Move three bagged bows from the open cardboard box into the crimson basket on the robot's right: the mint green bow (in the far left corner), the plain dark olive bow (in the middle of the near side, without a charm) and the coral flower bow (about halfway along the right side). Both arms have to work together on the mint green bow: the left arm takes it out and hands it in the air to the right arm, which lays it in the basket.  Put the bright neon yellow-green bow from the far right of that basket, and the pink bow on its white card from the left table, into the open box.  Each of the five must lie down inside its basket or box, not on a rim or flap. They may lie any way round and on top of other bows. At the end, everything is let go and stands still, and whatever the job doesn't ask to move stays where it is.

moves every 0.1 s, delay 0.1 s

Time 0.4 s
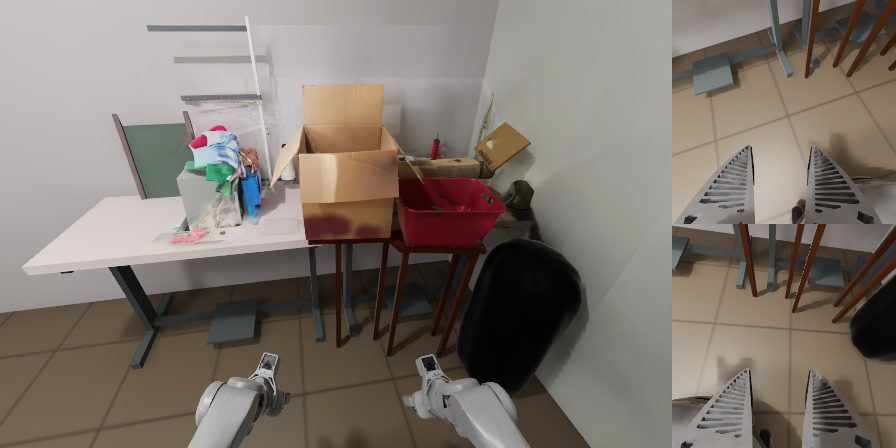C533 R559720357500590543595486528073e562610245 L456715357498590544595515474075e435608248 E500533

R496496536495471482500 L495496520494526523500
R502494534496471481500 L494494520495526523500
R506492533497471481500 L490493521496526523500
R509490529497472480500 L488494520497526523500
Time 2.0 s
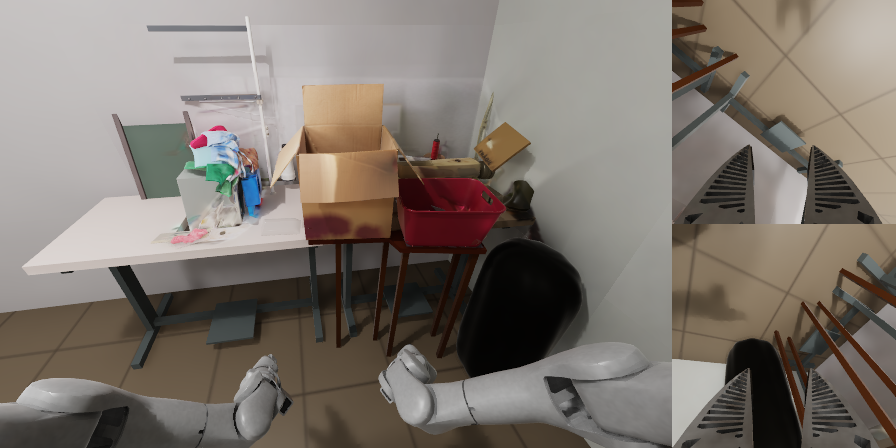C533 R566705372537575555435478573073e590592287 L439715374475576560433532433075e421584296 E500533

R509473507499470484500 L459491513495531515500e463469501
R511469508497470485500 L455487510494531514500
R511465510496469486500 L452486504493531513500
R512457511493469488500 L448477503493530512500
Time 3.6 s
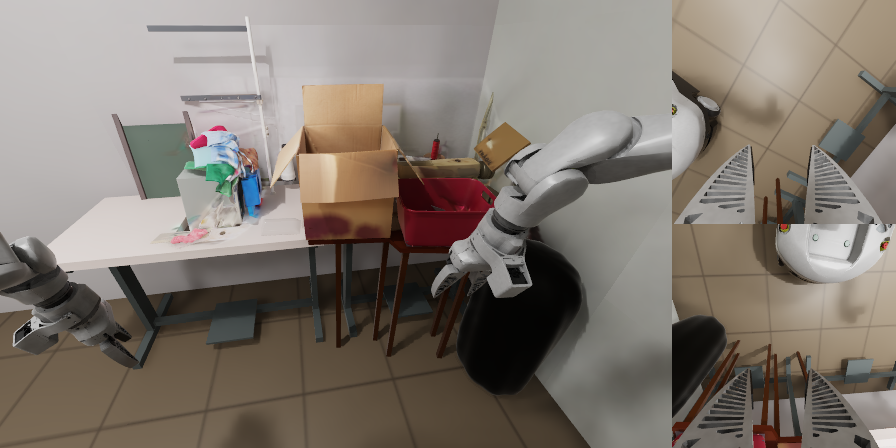C533 R568621368490596526401492492073e626515288 L368659354505599515437492577075e383522278 E500533

R479428508496516508500e492479505 L482460486495509505500
R475434510496519508500 L491478494498504503500
R471433516497521507500 L499483512
R469435521499524506500 L501495505
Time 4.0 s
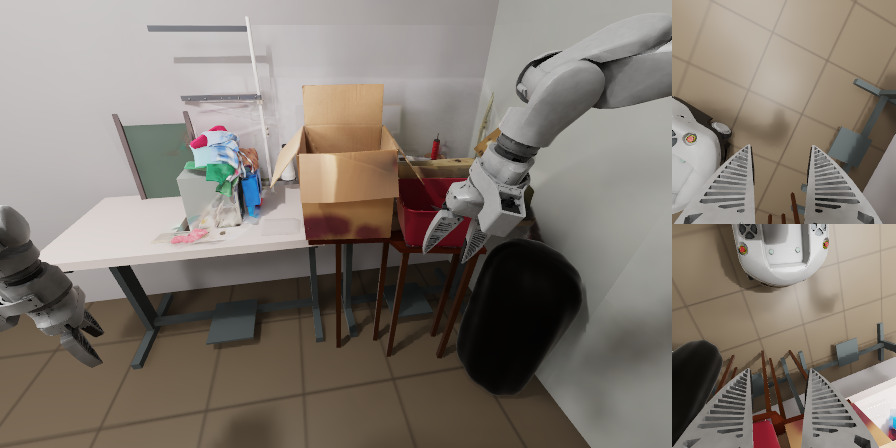C533 R556589370483596521405479522073e621503290 L362646349500600508446494584075e382517272 E500533

R467438523500526506500 Le503493506
R467440523500528506500 Le504491507
R467442523500529505500 L499490512
R472453518500525503500 L500497504
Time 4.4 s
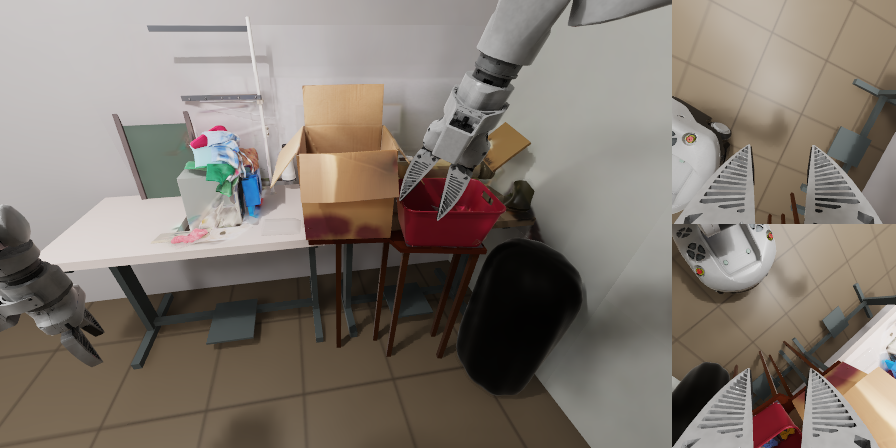C533 R541565379483595526424471558073e612491294 L362645350500600508446493584075e382516273 E500533

R477462512500521502500
R488479506500511501500e481479499 Le503493506
R497493502501503500500e492488496 Le503493506
R499496501 L498494507
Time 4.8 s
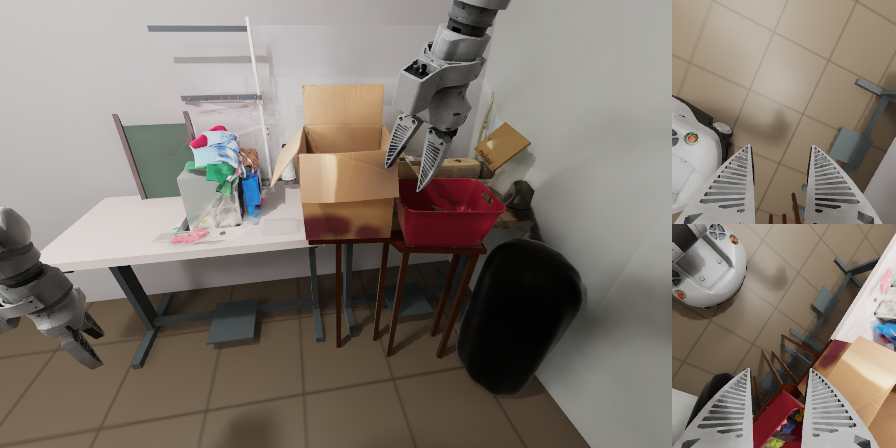C533 R535555382487595529436470571073e604483295 L362646349500600508446493584075e383515274 E500533

R499498499
L500502498
R499500500 L500501498
hold
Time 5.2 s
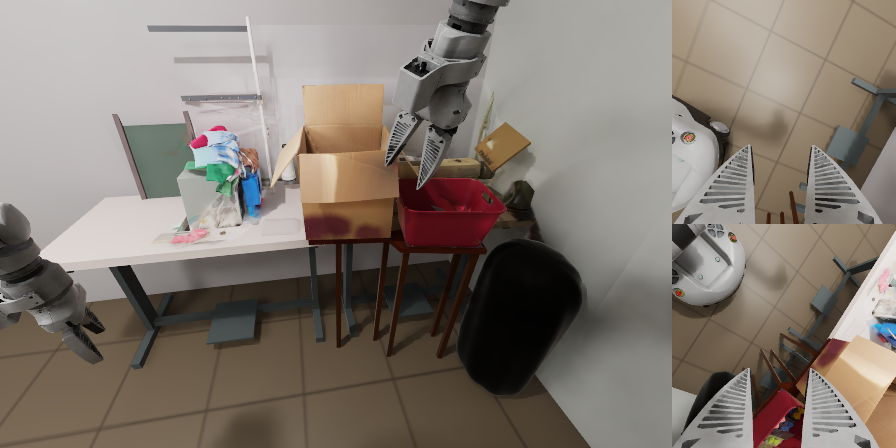C533 R535555382486595529436469570073e604482295 L362646349500600508446493584075e383514275 E500533

B505500500
B510501500
B515501499
B519501499
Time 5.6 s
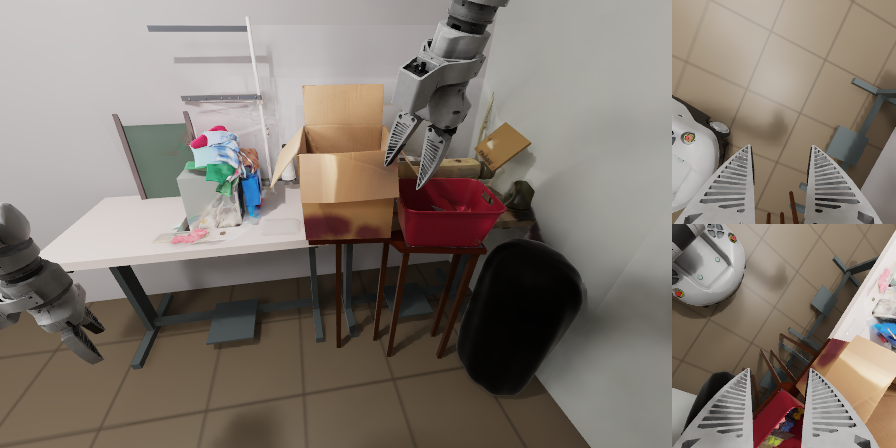C533 R535555383486595529436469570073e604482295 L362646350500600508446493584075e383514275 E500533

B521502500
B522502500
B522503500
B522503500
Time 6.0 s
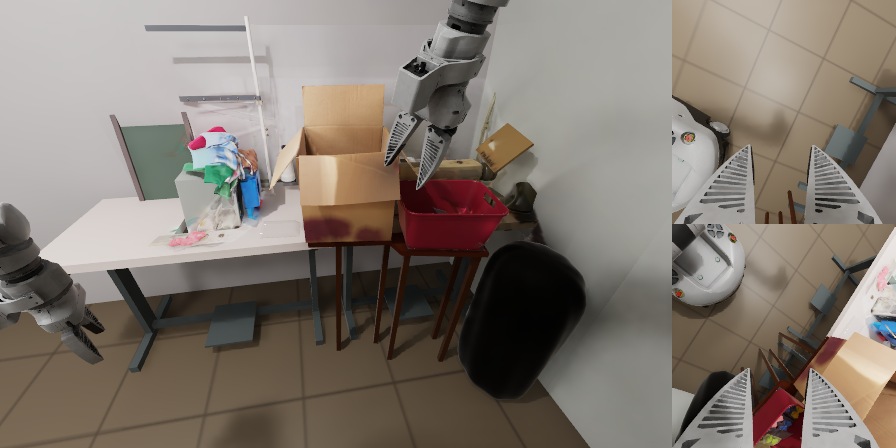C533 R535554379486595529435469570073e604481292 L362645344500600508445493583075e384513269 E500533

B522503500
B522503500
B522503500
B523504499
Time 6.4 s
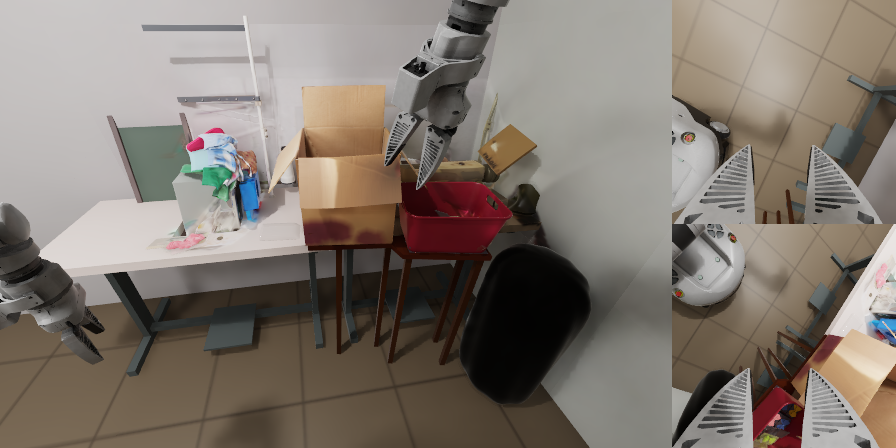C533 R534553379486595529436469570073e603480291 L361643346500600508446493584075e382512271 E500533

B523504499
B523504500
B523504500
B522504499
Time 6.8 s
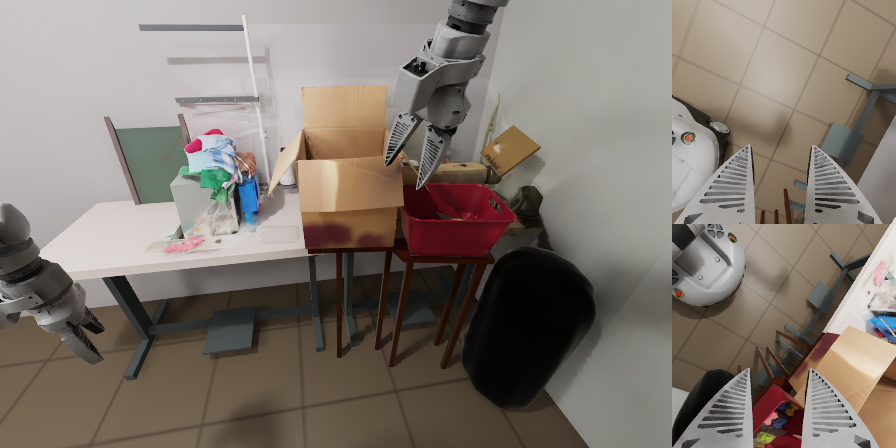C533 R536555379486595529436469570073e604481291 L362645345500600508446493584075e384513271 E500533

B522503499
B522503500
B522503500
B522504499
